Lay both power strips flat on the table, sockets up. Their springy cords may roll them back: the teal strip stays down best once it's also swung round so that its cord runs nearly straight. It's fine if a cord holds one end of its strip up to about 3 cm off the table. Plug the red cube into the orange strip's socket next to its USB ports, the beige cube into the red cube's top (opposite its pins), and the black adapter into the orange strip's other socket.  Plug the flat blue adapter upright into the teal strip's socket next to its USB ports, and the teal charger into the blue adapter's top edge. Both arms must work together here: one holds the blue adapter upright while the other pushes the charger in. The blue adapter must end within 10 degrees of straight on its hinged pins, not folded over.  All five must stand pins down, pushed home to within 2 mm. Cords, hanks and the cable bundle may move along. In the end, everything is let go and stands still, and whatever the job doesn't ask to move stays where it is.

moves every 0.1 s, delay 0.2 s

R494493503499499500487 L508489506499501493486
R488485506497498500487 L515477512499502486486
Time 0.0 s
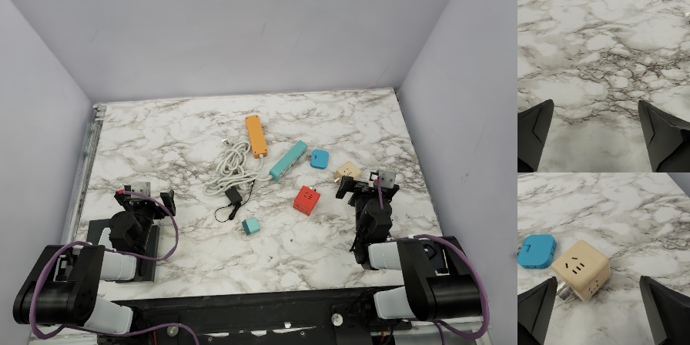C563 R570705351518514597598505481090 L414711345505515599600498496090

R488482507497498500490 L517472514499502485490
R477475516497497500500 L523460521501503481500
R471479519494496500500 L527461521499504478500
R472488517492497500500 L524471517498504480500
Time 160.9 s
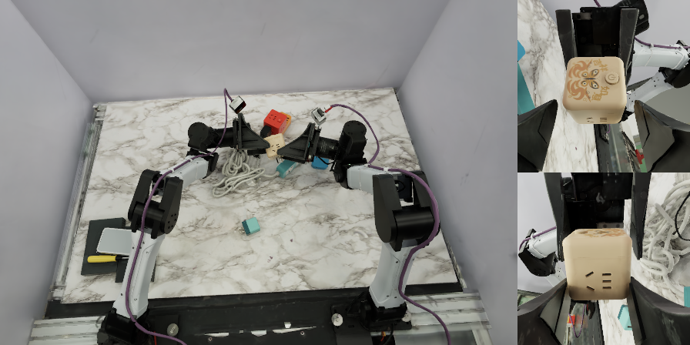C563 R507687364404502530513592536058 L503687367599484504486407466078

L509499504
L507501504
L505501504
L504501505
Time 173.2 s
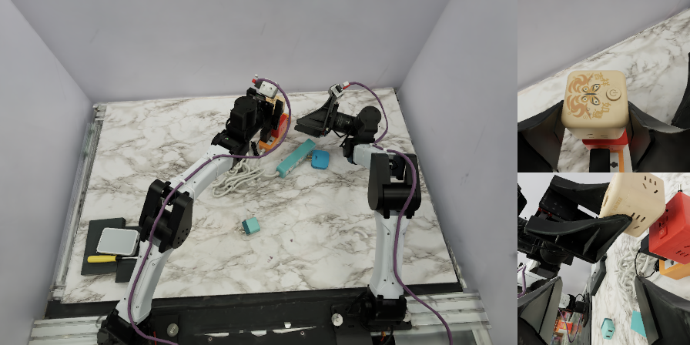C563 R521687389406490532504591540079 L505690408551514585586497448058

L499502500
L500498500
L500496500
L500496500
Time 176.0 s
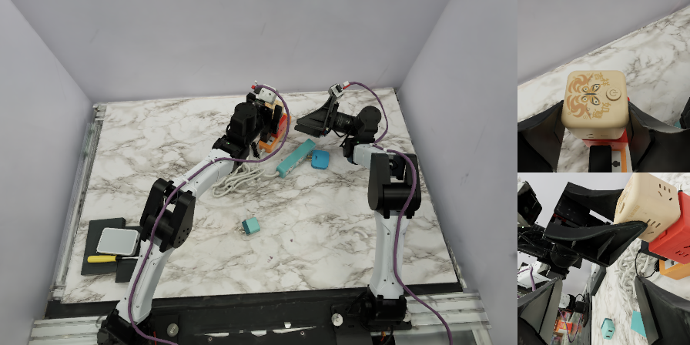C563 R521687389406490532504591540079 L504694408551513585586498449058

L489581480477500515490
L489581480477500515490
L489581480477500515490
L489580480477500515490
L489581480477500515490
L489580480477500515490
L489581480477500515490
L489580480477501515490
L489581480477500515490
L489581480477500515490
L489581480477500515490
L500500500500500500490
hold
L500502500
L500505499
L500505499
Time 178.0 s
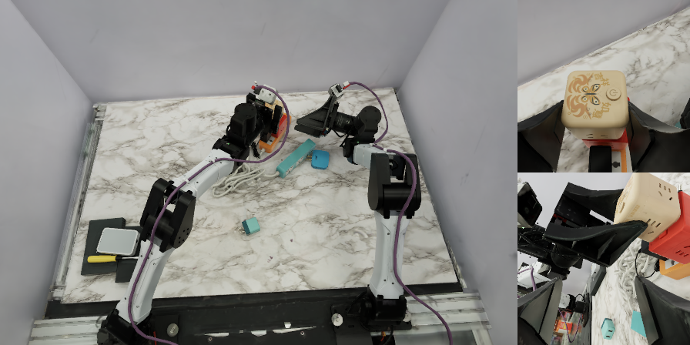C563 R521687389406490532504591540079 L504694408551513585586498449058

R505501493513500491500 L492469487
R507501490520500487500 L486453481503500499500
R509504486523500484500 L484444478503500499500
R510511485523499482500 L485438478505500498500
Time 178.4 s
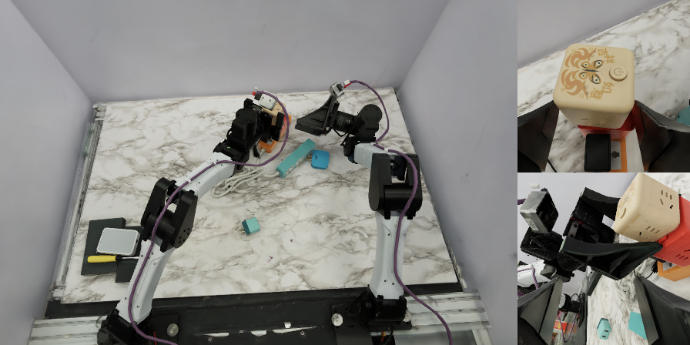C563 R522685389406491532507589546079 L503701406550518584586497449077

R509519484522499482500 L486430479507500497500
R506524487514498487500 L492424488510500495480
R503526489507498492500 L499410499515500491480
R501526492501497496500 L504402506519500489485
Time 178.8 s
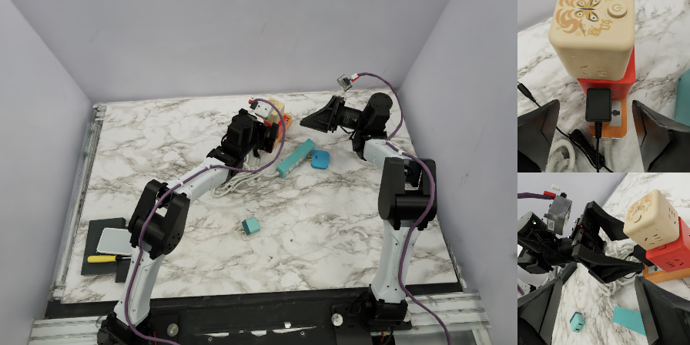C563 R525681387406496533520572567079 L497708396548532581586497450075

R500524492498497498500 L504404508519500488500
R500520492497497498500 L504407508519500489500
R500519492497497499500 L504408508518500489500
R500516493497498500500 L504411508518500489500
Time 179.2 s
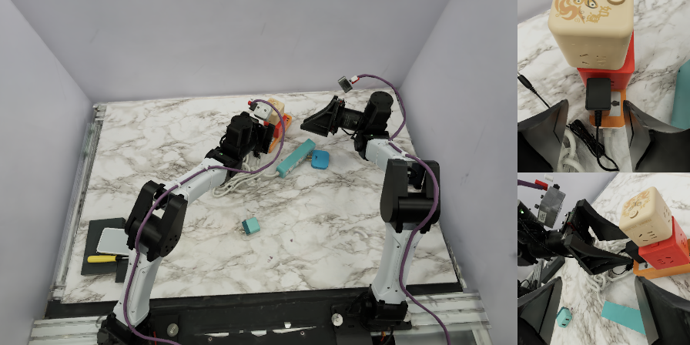C563 R525683387405499532524566571079 L497707395548534581586497450058

R500512494 L504420507516500490500
R503507494506499495500 L502430497513501492500
R505504493514500491500 L499444486508502495500
R508502491520500487500 L501467473502504499500
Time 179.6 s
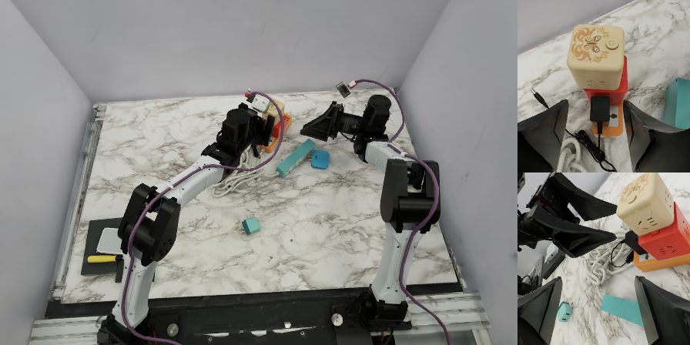C563 R525687384405501531523568570079 L497692396550524584586498449058

R508496489523500485500 L504492464497506503500
R509493490526500483500 L512522460492509506500
R509495490526501483500 L517543459488510509500
R507501493518501487500 L513547469488508509500
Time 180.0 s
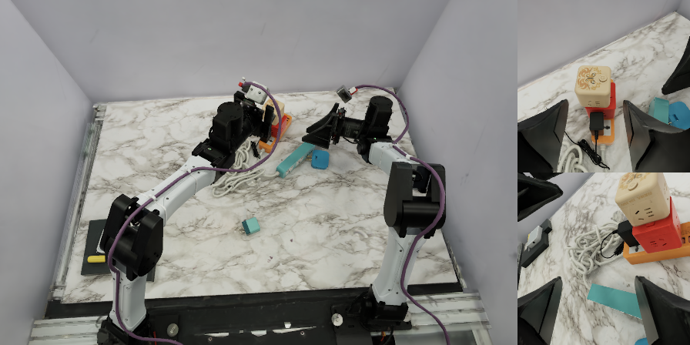C563 R527688382405505530528553580079 L498674390552514584585499447058

R507505494516502487500 L514550470487509509500
R507505495516503487500 L515548471488509509500
R507504495515503488500 L513545474489509508500
R508499495517503488500 L517552473489510508500
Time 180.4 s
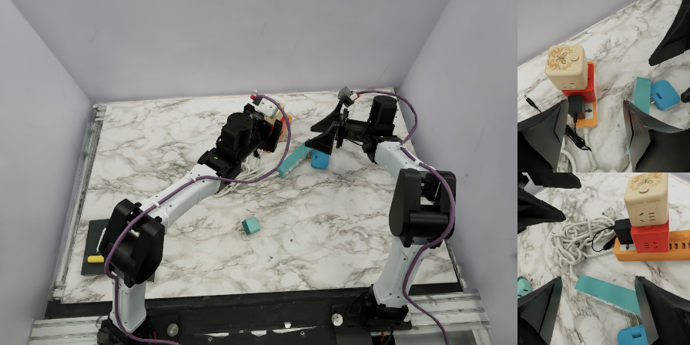C563 R529688379405510531532532589079 L503681382557522579581499442058

R509497497519502487500 L519559473488510508500
R508499497517502488500 L516561477488509508500
R508499496517502487500 L518571481488509509500
R508500495518502486500 L519582484487508511500
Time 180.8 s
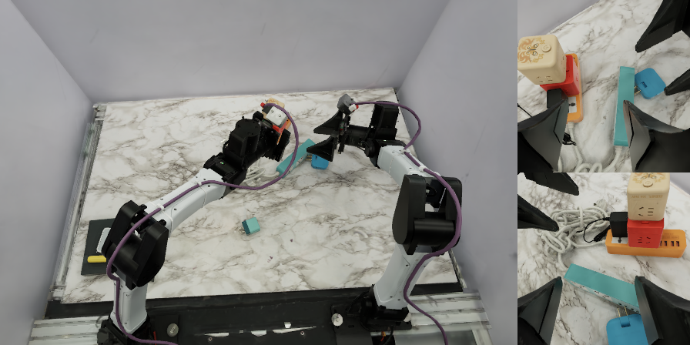C563 R531689376407514533535514593079 L509684376562525574577500436058

R507500497514503489500 L513576488488506510500
R506499499511503491500 L511563490489506508500
R508500498513503490500 L513554496492505506500
R509501496518502487500 L517554502493505504500
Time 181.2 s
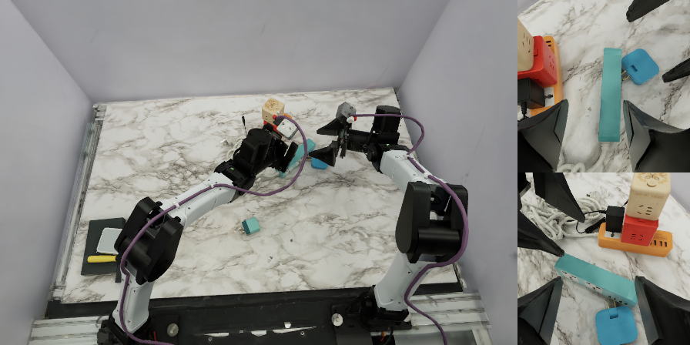C563 R533690374408518536535496593079 L514698373564534569573499432058

R508499497515502489500 L516551503494504504500
R509496498519502488500 L511547498493504504500
R510497499521502486500 L505534495494504503500
R511502495523503484500 L504522496496503502500
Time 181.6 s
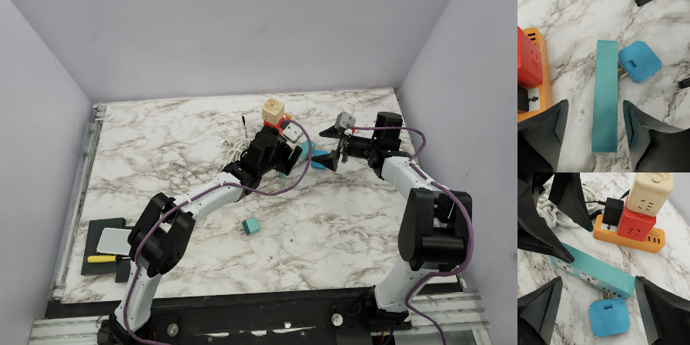C563 R534691372410521538535482592079 L518706374565537567572499431058

R512500496526503483500 L504520496496503502500
R513498498528502482500 L503520497496503502500
R514497500529502482500 L503520497496502502500
R514497501530502481500 L501520496496502502500
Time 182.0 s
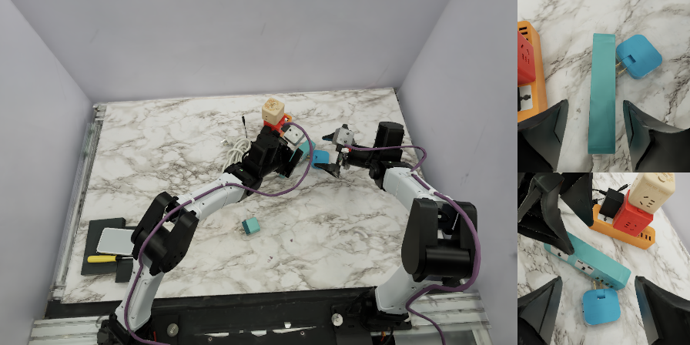C563 R536694367413524542531461587079 L518708374565538565571499430058

R514498500529503481500 L499516497497501502500
R513497499529503481500 L499507498
R514496500530503482500 L499501499
R514495501530503482500
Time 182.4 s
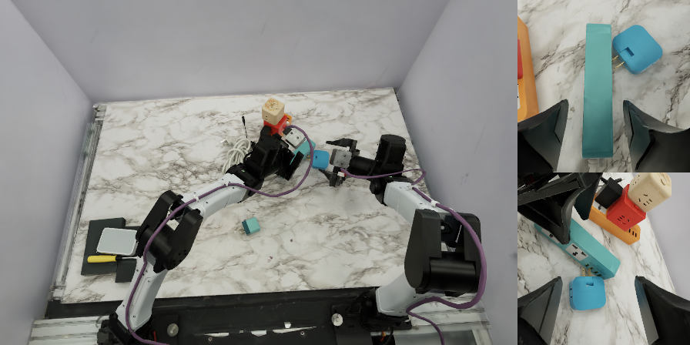C563 R539696364416526548523438575079 L519713373566541563570497428058

R515496501530502482500
R514495501530502481500
R514494500531502481500
R513493500529503482500
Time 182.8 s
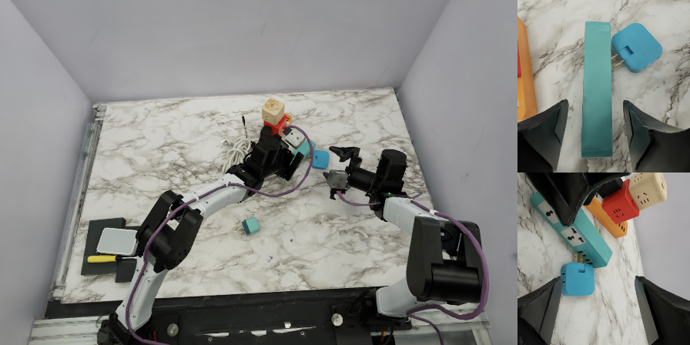C563 R542699361420526554512419557079 L519713373566541563570497428058

R512491502527503484500
R511490504524503486500
R511491504522503488500
R511495502520503489500
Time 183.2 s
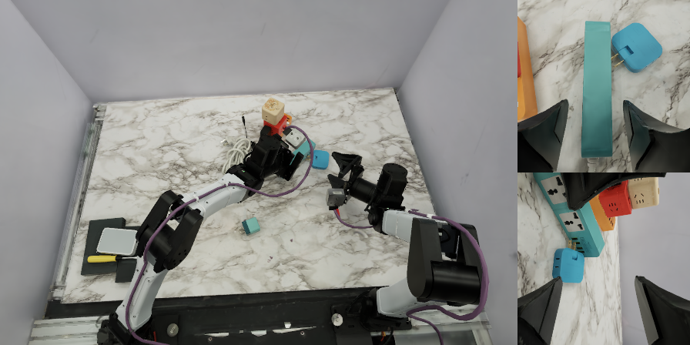C563 R545700358423524559500407537079 L519713373566541562570497428058

R510500501518503489500
R509500502514503491500
R507498504511502494500
R506496506507503496500
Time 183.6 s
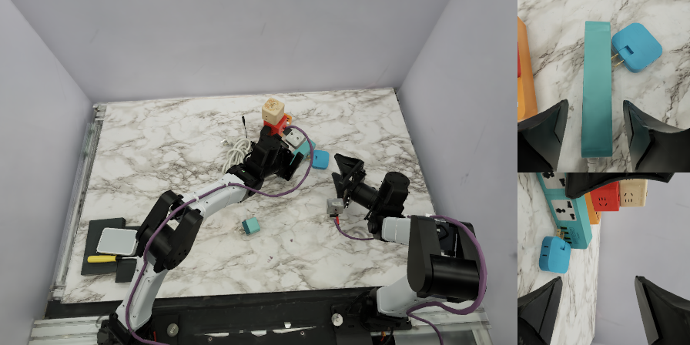C563 R547700357425520563490402520079 L519713373566541562570497428058

R505498505504503498500
R503501504
R503502504
R503502503
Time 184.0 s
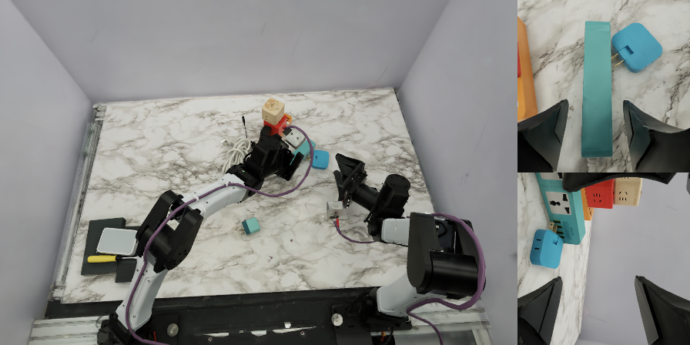C563 R548699358426518565486402512079 L519713373566541562570497428058

R502502502
R501501501
hold
hold
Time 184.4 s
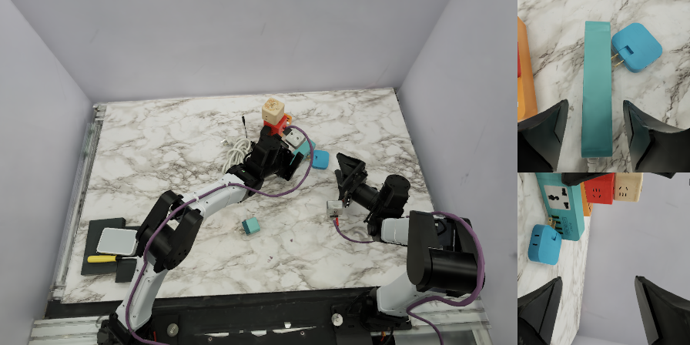C563 R549699359428518567486402511079 L519713373566541562570497428058

hold
hold
hold
L506504506501500500500
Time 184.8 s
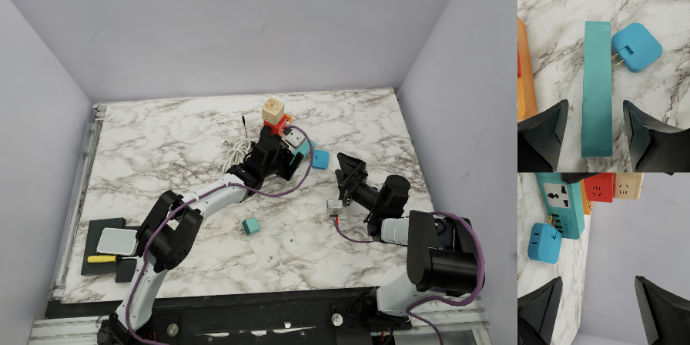C563 R549699359428518567486402512079 L519713373566541562570497428058

L511508511502500499500
L513509514
L515514515
L513517512
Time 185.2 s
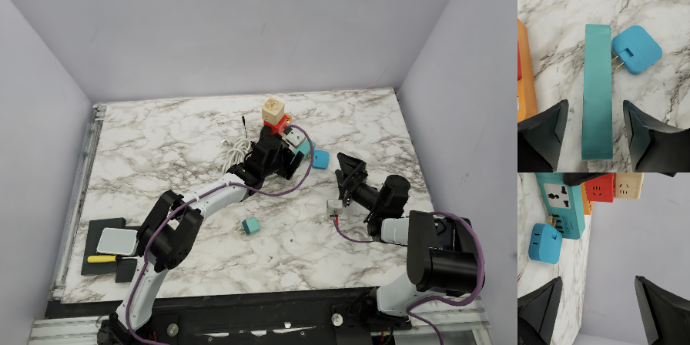C563 R549699359428518567487402512079 L520713374566540563570497428058

L512516511
L511515509
L509512507
L509513506500500501489
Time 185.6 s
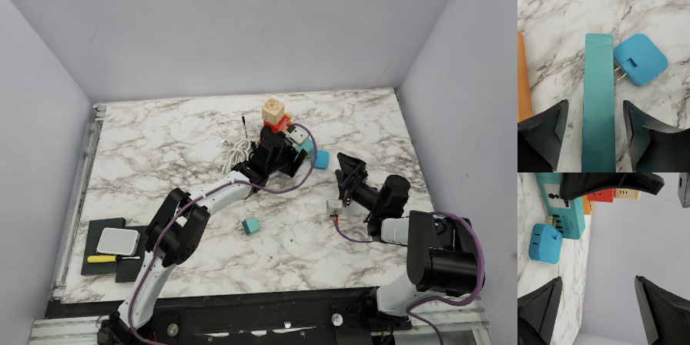C563 R549699359428518567487402512079 L523715378567539563569497428058

L508514506500500501489
L509514506500500501492
L508515505
L506513504
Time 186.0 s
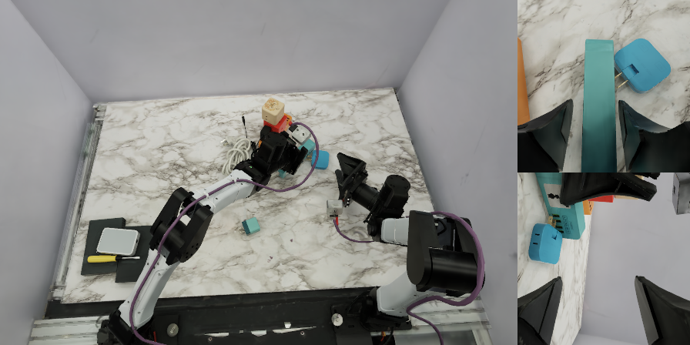C563 R549699359428518567487402512079 L525716379567539563569497428047

L505511503
L504509502
L504508502
L504509502
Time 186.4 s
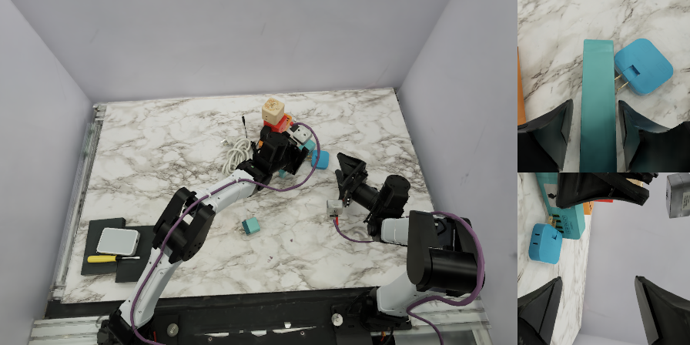C563 R549699359428518567487402512079 L525718380567539563569497428047

L503508502
L501507501
L500503501
hold
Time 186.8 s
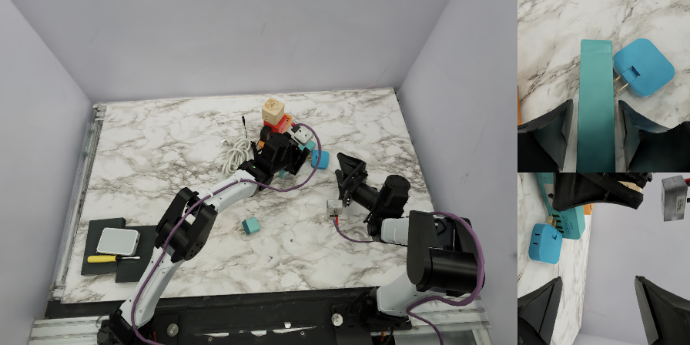C563 R549699359428518567487402512079 L526720380567540563569498428047

hold
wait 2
L499501500500500500460
L499501500500500500460
L499501500500500500465
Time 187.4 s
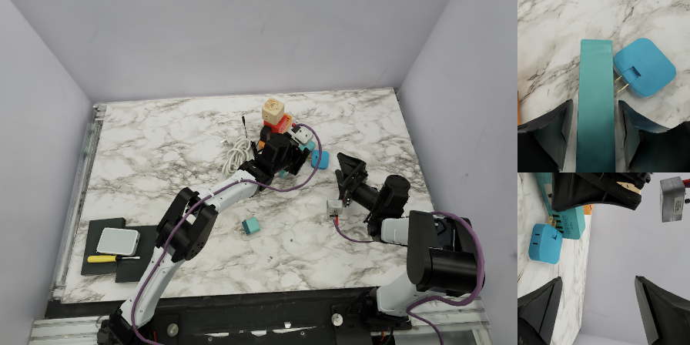C563 R549699359428518567487402512079 L527720380567540563569498428041

L499501500500500500470
L499501500500500500470
L499501500500500500470
L497493503
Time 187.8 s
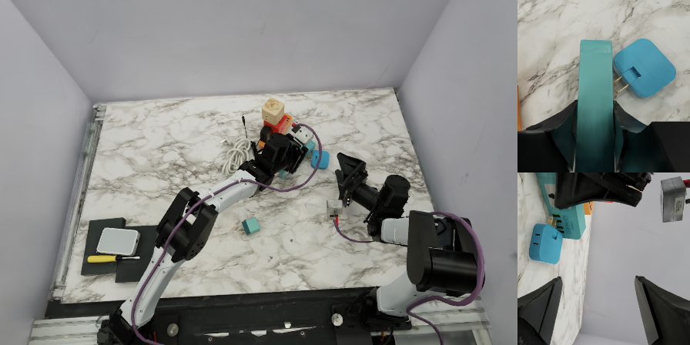C563 R549699359428518567487402512079 L527720381567540563569498428031

L493484506
L494474505500501500490
L496464502499502499490
L498461495499507497490
L501459489498513494490
L504456481498519492490
L507453475498523490490
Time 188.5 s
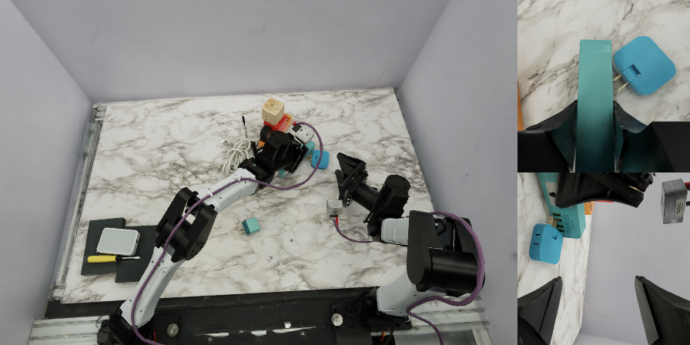C563 R549699359428518567487402512079 L526719380567542561568498427031

L506454479500519490490
L507452479501519490490
L507450480501519489490
L507449481502519489490
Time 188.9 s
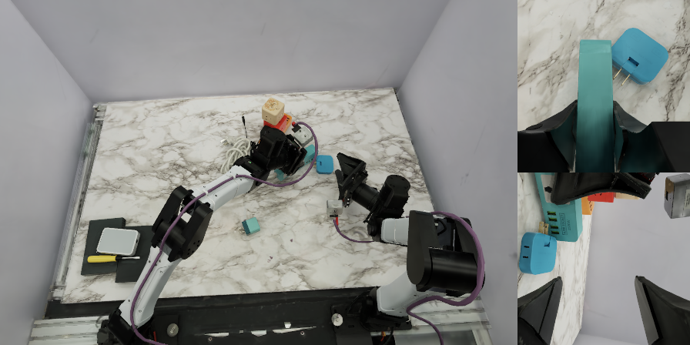C563 R549699359428518567487402512079 L528719375577543547556490418031

L505450485503515490490
L505449487503513490490
L505449488503512490490
L505449487503512490490
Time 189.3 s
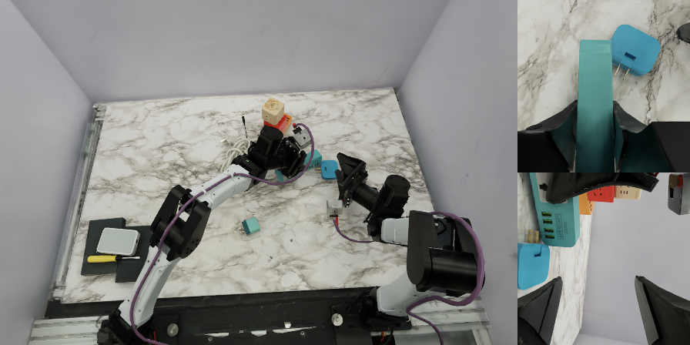C563 R549699359428518567487402512079 L529718371584542536545485412031

L505448487504512490490
L505448487504512490490
L505448488504512490490
L504449491504510490490
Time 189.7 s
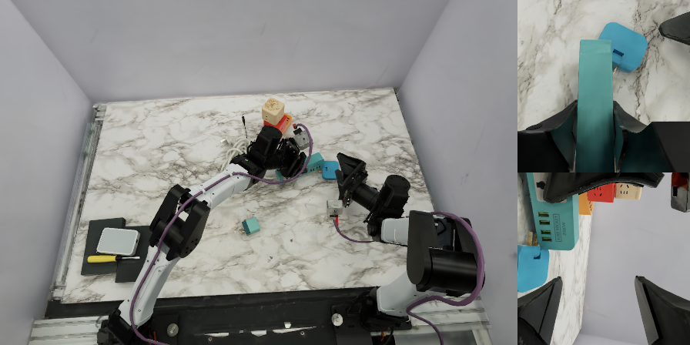C563 R549699359428518567487402512079 L530717368587540529538482409031

L503449494505508491490
L503449496506506492490
L502450498506505492490
L502450498506505492490
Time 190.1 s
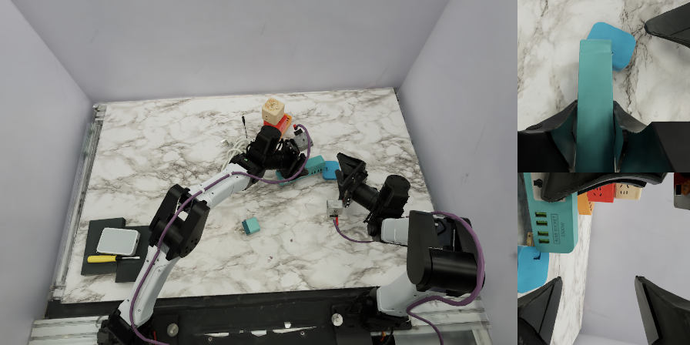C563 R549699359428518567487402512079 L531717366589539523533479408031

L502450498506504492490
L502452499506504492490
L502460500505503494490
L502475499504502496490
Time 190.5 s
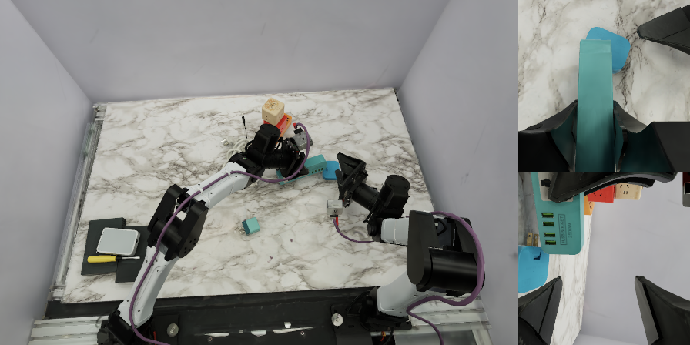C563 R549699359428518567487402512079 L531712365591536522530480407031

L502491500
L502502501
L501505502
L501505502
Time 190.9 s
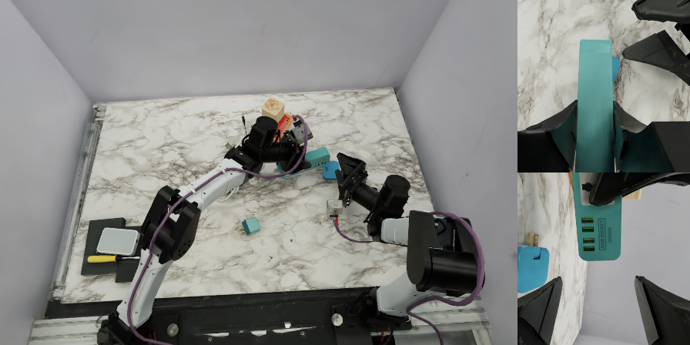C563 R549699359428518567487402512079 L532703365593531521527482405031

L501505502
L501504502
L501505501
L501505501
L501505501
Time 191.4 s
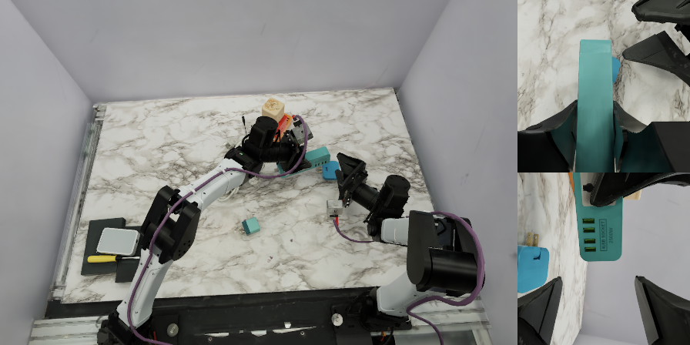C563 R549699359428518567487402512079 L532703365593531521527483405031

L500505501
L499505501
R492501508 L499505502
R485502515499501499500 L500505501
R482502520 L500505501
R492495521501504498500 L500505501
R500491523502506499500 L499505501
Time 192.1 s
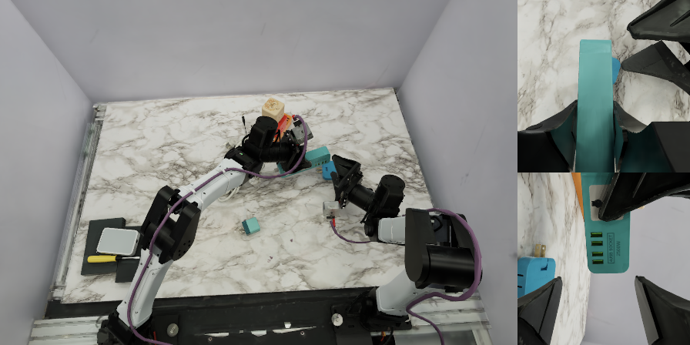C563 R544702358426520564486402514079 L532702365593530521527483405031

R503493522502507499500 L499505501
R500495521502506500500 L500505500
R500495520501505500500 L500505500
R502492518502505500500 L500504500
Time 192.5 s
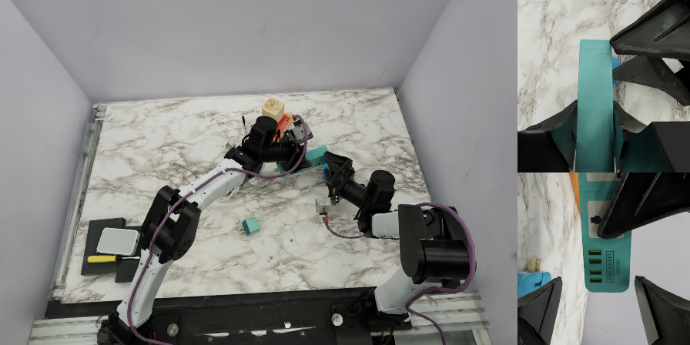C563 R540702362426521564484402514079 L532703366593530521527483405031

R503488519504506500487 L499503500
R502490519503505501487
R500492519503505501490
R502489518503505501500
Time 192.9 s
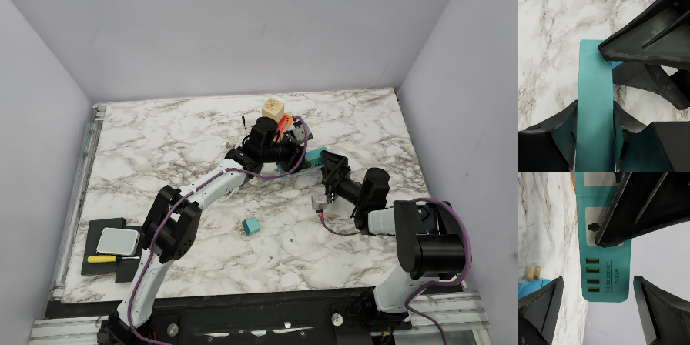C563 R538704363426522564484402515072 L532704366593531521527483405031

R504487516504505501500
R506487514504505501500
R507487513504505501500
R506487513504505501500
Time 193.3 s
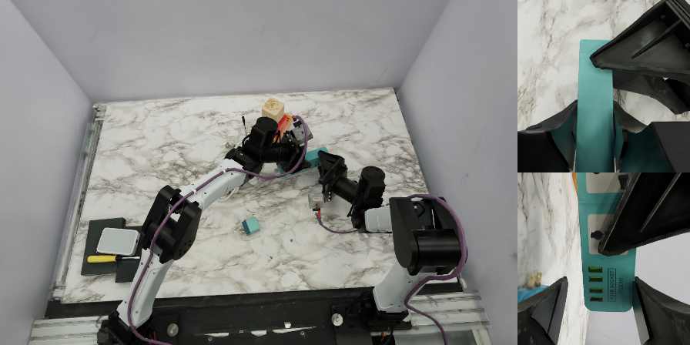C563 R537705365426523564484403516067 L532704366593531522528483405031

R506486513504505501500
R505488511504504501500
R504492507502502500500
R502496503
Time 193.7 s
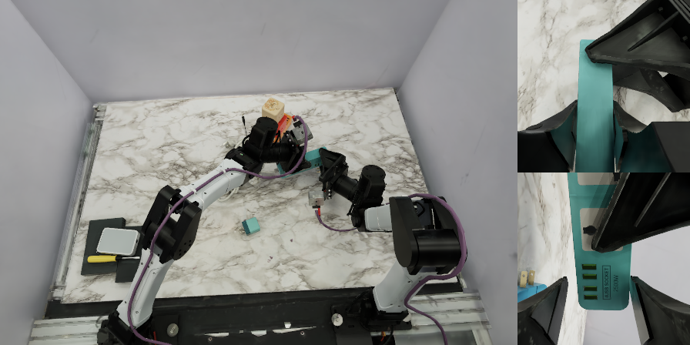C563 R538703367428521566485402515067 L532704366593531522528483405031

hold
hold
R500502499
R500502499
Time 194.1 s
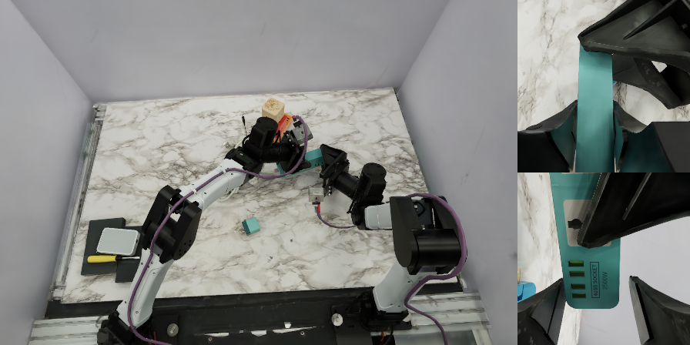C563 R538701369429520568485402513067 L532704366593531522528483405031

hold
hold
hold
hold
R500497500
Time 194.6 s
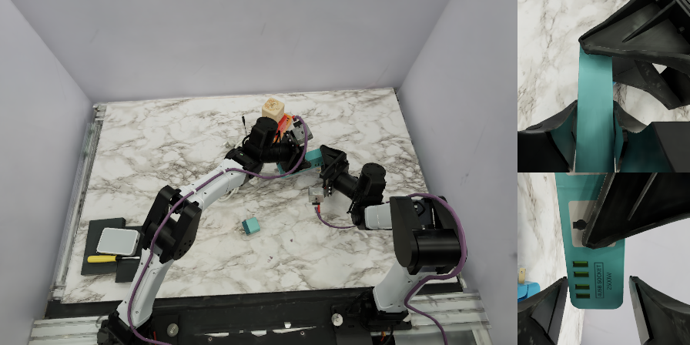C563 R538702368429521567485402515067 L532704366593531522528483405031

R500497500
R500497500
R500497500502500500460
R500497500502500500460
R500497500502500500460
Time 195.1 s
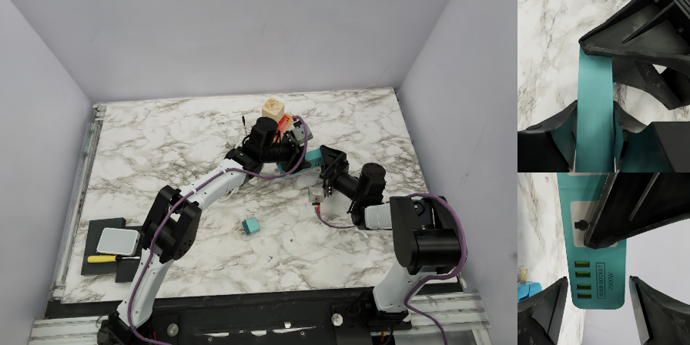C563 R538702368429521567485402515062 L532704366593531522528483405031

R500496500502500500460
R500496500502500500460
R500496500502500500460
R500497500
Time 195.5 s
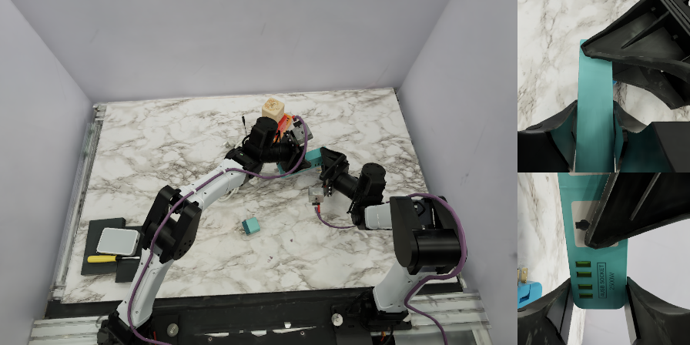C563 R538702368429521567485402515050 L532704366593531522528483405031

R500497500
R500497500 L500500499499500500523
R500497500 L500500499499500500523
R500497500 L500500499499500500522
R500498500
hold
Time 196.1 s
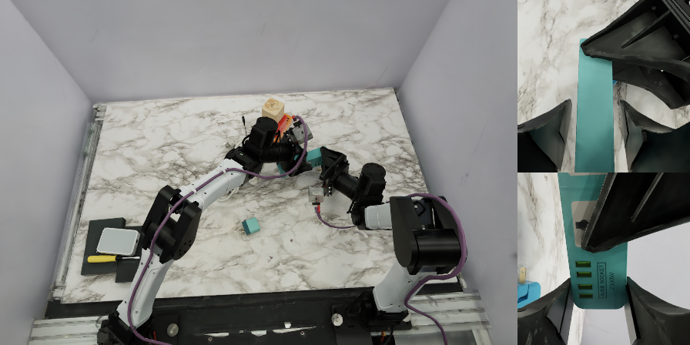C563 R538702368429521567485402514050 L532704366593531522528483405051

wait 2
L490497497
L479493495
L470490493
L464485495
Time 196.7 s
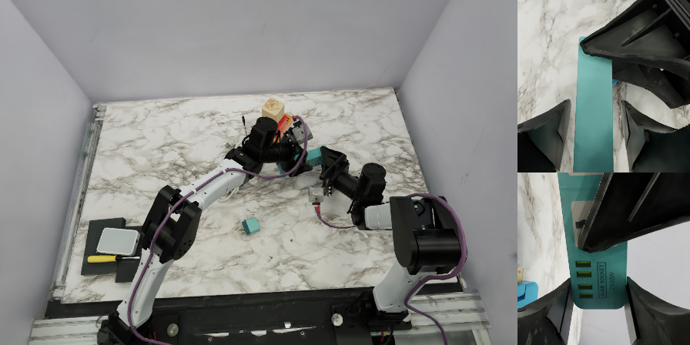C563 R538702368429520567485402513050 L531704365593531521527483405052

L462475499
L461467501503500499500
L467466500504501499500
R503497486497502502490 L467467498503501499500
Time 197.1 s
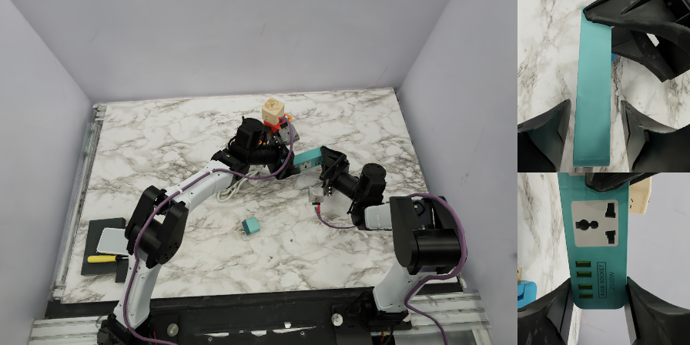C563 R538701368429520568485402512050 L521702363592533521529480406052

R506492473495504504490 L465472495
R508489466495506504490 L466481494
R507484464493509507490 L463481495499501502500
R506488465491512509490 L461479495499501502500
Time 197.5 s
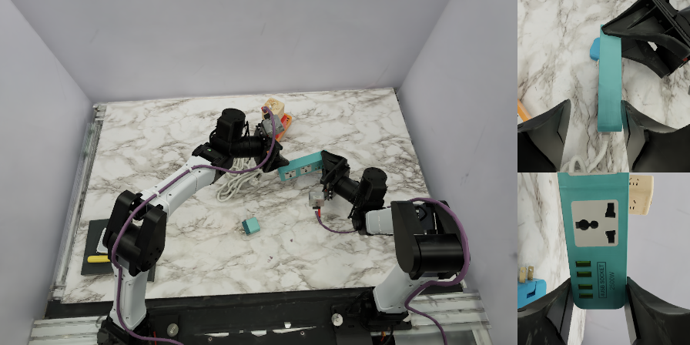C563 R539701363429521568486402515050 L512690363593529523528483406052

R505497468488512509490 L465483493498502503500
R502501468485514511490 L476489493498502502500
R499503468483516513490 L487498492498502502500
R498505466481518514490 L495505493498502502500
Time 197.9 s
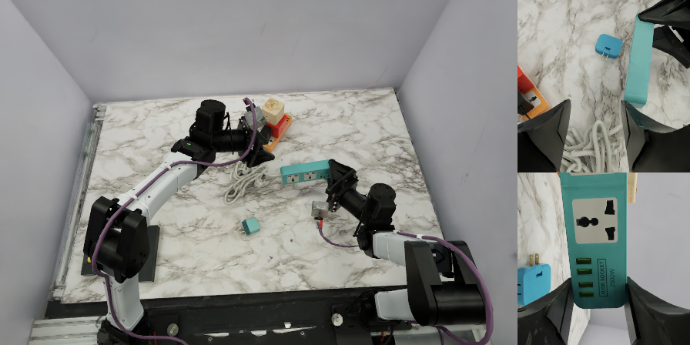C563 R541695353435519574494402520050 L501682364593529524529484406052

R499506466481520515490 L497506494498501502500
R501509470480522515490 L497505495498501502500
R503512471479524515490 L498505495
R504514473478525515490 L498504495
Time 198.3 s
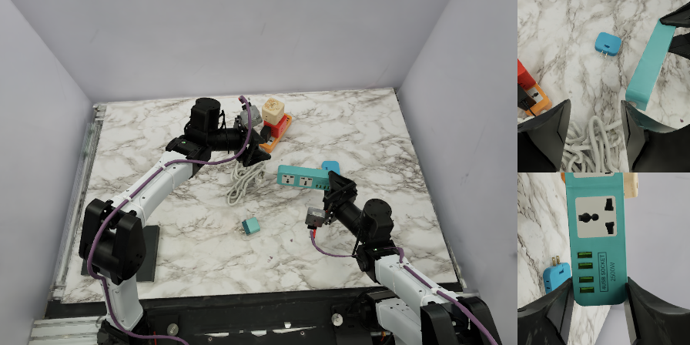C563 R538692342442522579508406532050 L500681363593529523528484405052

R505514475479526514490 L498502497
R506514477479527514490 L499501498
R505510480481527513490 L500498499
R504503483483528513490 L500497500
